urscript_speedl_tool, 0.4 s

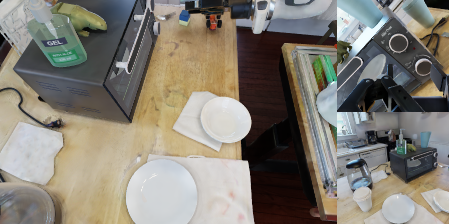R 64 414 550, -97 19 14, 24 72 65, 59. Camera 574, 1 89 46, 100 -1 0

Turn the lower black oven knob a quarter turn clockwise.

halt
